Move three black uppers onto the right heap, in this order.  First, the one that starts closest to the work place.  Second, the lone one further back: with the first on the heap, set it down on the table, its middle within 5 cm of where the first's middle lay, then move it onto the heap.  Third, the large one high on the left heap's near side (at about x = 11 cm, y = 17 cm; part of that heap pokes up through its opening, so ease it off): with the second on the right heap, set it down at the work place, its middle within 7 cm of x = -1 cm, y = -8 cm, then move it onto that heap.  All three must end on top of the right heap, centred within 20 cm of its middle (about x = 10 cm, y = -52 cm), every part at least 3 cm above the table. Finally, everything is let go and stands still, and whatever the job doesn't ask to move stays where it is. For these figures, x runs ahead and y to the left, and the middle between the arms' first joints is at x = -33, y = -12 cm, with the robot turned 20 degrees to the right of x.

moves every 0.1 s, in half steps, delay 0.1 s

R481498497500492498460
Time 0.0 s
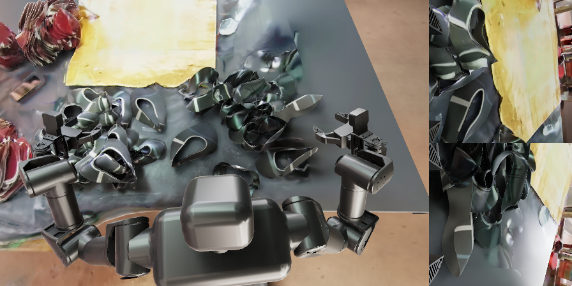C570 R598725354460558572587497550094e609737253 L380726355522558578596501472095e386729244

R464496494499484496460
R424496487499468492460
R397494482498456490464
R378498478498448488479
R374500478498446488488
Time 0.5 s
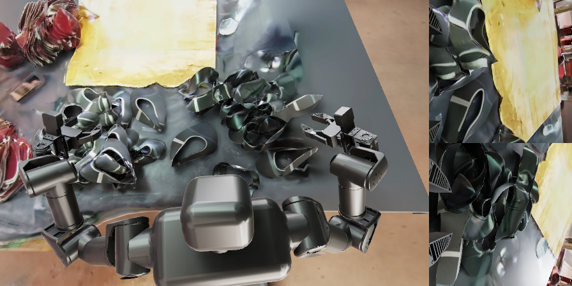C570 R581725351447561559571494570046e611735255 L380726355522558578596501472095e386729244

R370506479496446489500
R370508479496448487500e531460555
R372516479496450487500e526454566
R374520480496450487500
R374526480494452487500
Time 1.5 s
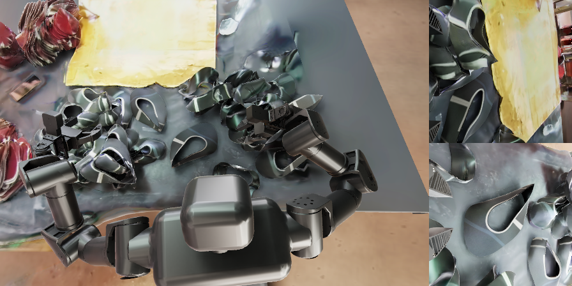C570 R517736341437578497492498600038e609719294 L380726355522558578596501472095e386729244

R383554483491460483500
R385556484489462484500
R394556487489466484500
R401556490491470483500
R428542495494478489500
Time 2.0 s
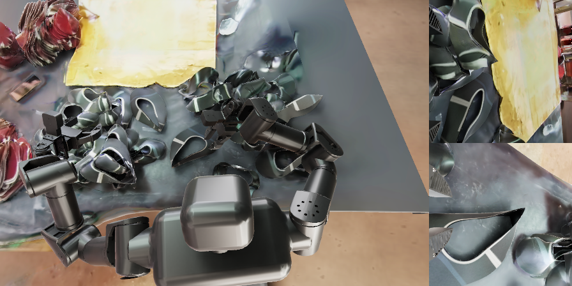C570 R488749337453583471461510592038e587717314 L380726355522558578596501472095e386729244

R453530497495486493500e450480527
R482514501497494496500e481482516
R494504503
hold
hold
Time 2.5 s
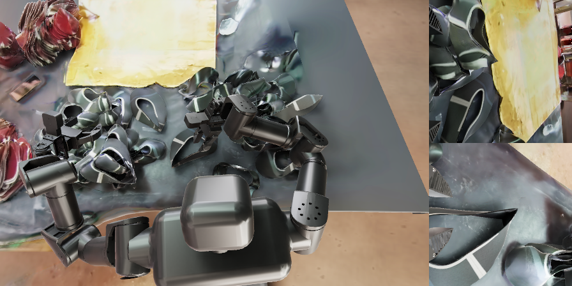C570 R480754336460584464453515587038e576714319 L380726355522558578596501472095e386729244

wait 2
R495510497500502500500
R493522493
R485544483500504498500
R479558475
R476562470
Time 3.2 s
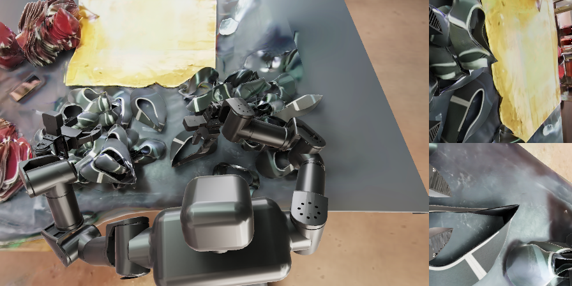C570 R478760335459585466455514588038e575717318 L380726355522558578596501472095e386729244

R477558474
R480546481
R485536484
R490522490
R494516491
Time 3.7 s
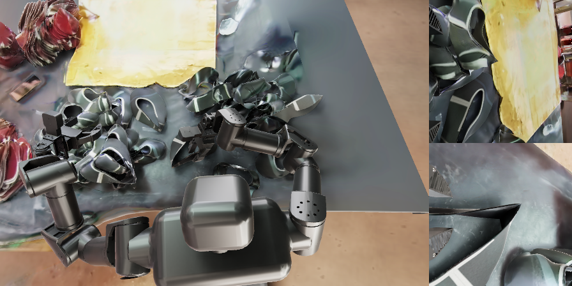C570 R473771330460585466455515588038e572723316 L380726355522558578596501472095e386729244

R498508498500502500462
R500504498500502500462
R500502500500502500472
R500500500500500500491
hold
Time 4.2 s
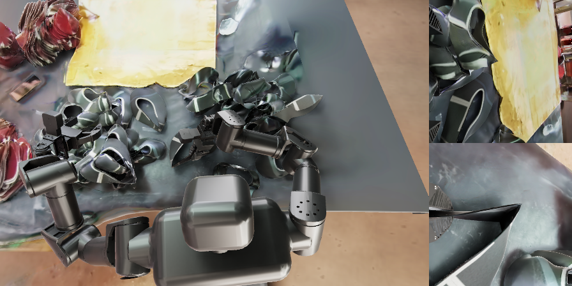C570 R472772329460585466456515588005e571724315 L380726355522558578596501472095e386729244

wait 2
R498500502
R495498505
R488496510
R484496513
R481490516
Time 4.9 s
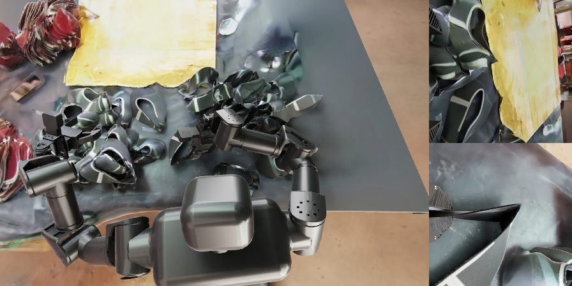C570 R471772330459585466456515589005e569723316 L380726355522558578596501472095e386729244

R481484518
R483462515
R486444513
R491426508
R496420503
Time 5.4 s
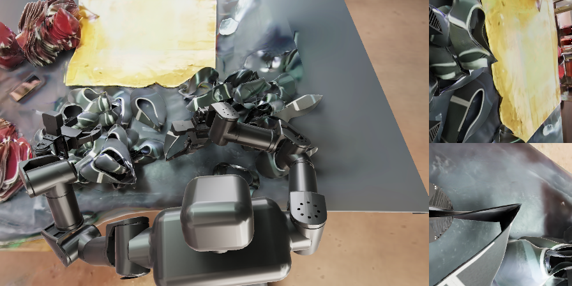C570 R467764334460585465456515588005e565719319 L380726355522558578596501472095e386729244

R498436500
R498456500
R500480498
R498492498
hold
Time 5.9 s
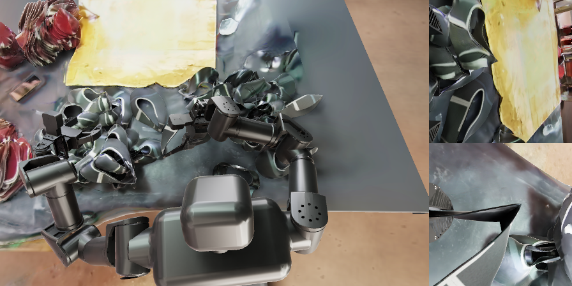C570 R467753334460585466456514589005e564713322 L380726355522558578596501472095e386729244

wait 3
R507482507500504500496
R515466516502508500496
R531432537508516501496
R544408551510522500496
R556400571508528501496
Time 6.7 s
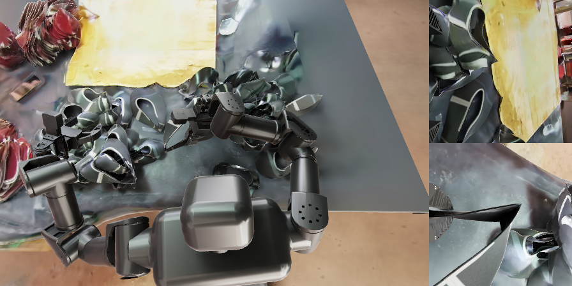C570 R471744339458586471463513592005e567709324 L380726355522558578596501472095e386729244

R562408580504532501496
R570428595498536498496e541434511
R574444604493536497496e536432508
R577470618487538496496
R574492616481538495496
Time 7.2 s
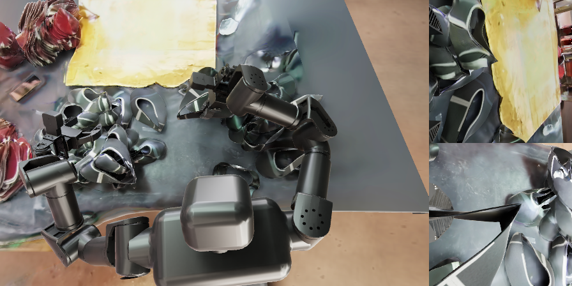C570 R488725361452586483491515599005e575694327 L380726355522558578596501472095e386729244

R574512613479536494496
R569520609480534493496
R561528599481532495496e469462510
R557532589483528495496e457462510
R548542573489522496496
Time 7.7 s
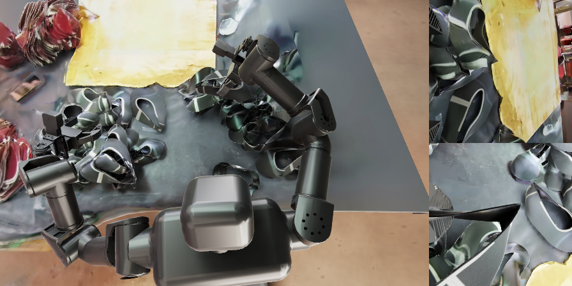C570 R504729386450585481520532593005e571686328 L380726355522558578596501472095e386729244

R534554551489516498496
R519550525494508499496
R509538506
R502522500
R500514500e504494499
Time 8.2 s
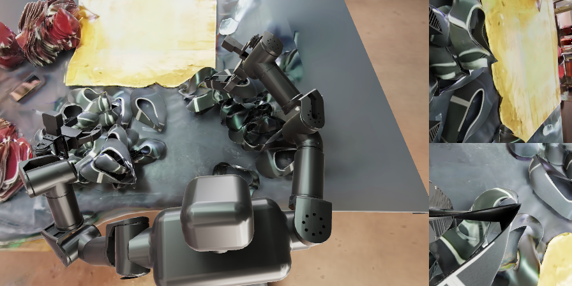C570 R509739395450585481529537588005e564686329 L380726355522558578596501472095e386729244

R500506502e502490500
R509502504
R505500503
hold
hold
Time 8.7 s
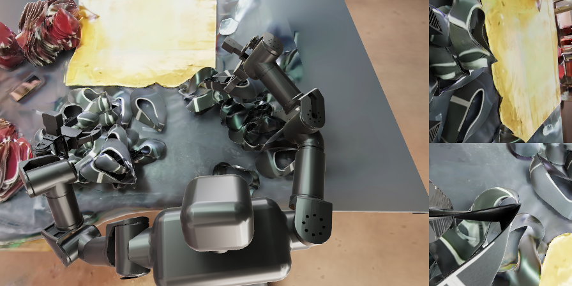C570 R509740395450584481529537588005e565685329 L380726355522558578596501472095e386729245

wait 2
R500500500500500500520 L509500504496498499460
R500500500500500500520 L518502509492494499460
R500500500500500500517 L523498512492496501460
R500502500500500500507 L522496510494496501460
R504494501 L520498511494494499466
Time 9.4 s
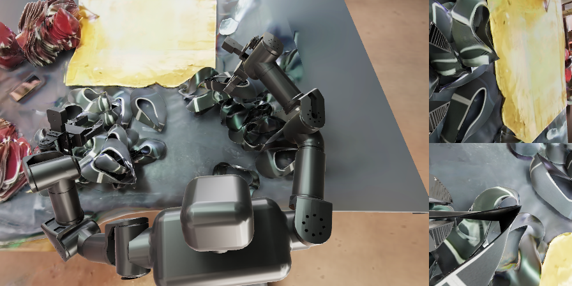C570 R509740395450584481529537588023e565685329 L383727356520562576597499476055e385727248

R509486502 L520498511492494499476
R518470507 L516496509490490500487e457430496
R526458511e504464501 L520498509488490500500e463434507
R535444516e504454499 L524500510488488500500e473444517
R544436518 L523502512488488500500
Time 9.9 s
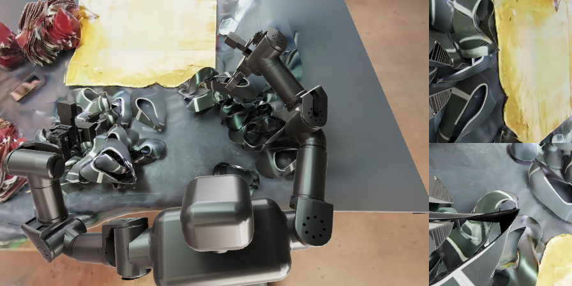C570 R513733396449584480528537588024e565681329 L389728358515567572598497482026e378716250

R533450512 L523504514488490500500
R522466510 L527504515488490500500e486456523
R511486504 L532508517486486501500e475432509
R504494501 L531518515482482503500
L542526517481480506500
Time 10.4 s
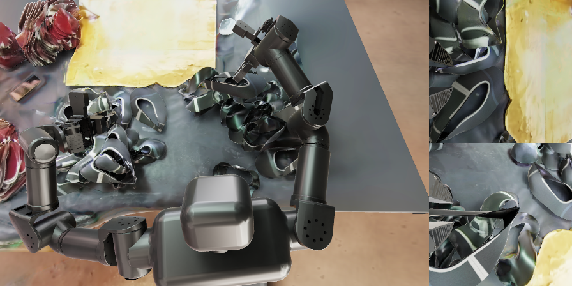C570 R519724399450584481529537589024e565675329 L396729362507575566600496494026e375706256

L546524520481478506500
Re500484498 L553526521481476506500e518494564
Re500484498 L555528522479474508500
R509500504 L557532520479472510500
L561534521481470510500
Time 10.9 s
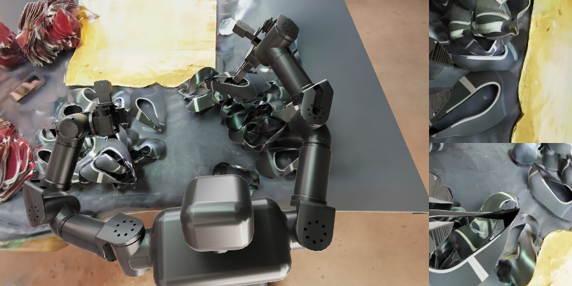C570 R519724399450585481529537589024e565673329 L407736367487585550598504518026e378701270

R498502498 L552534517484472511500e510426555
L537528514486474515500e512410555
L533530512486474515500
L535530514484474515500
L535536514483468517500e564412582
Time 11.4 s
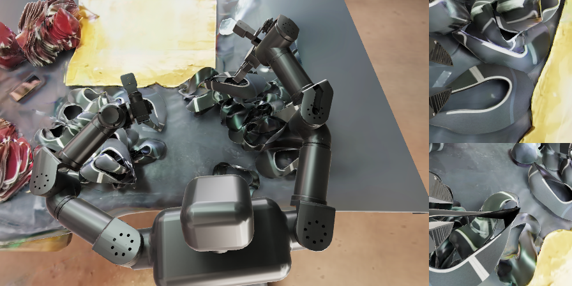C570 R519724399450584481529537588024e565673329 L419745370470590532590516541026e385689286

L533536516486466521500
Re500486498 L523528514489474520500
Re500486498 L516522509492480514500e566464549
R507500503 L505510505495488507500
L499500504
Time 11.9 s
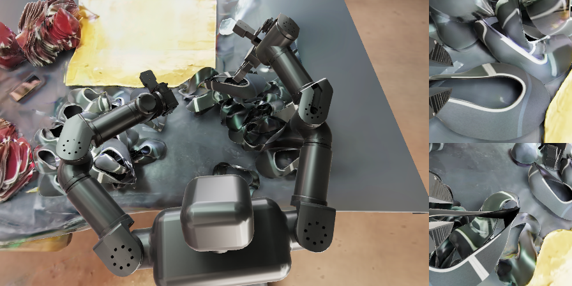C570 R519724399450585481529536589024e565671329 L427753373454588513576531557026e401675302

R497502496 L494498501
hold
hold
hold
hold
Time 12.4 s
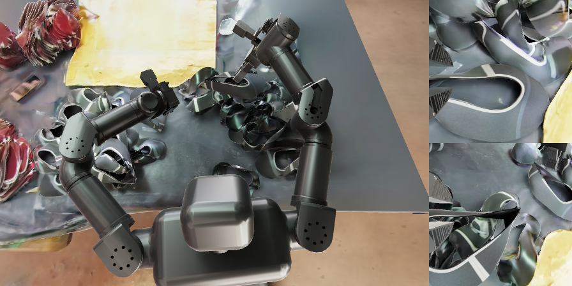C570 R519724398450584481529537588024e565671329 L427753373453587513575532558026e402674303

hold
hold
L494512503
L487522506
L474544511502498500500
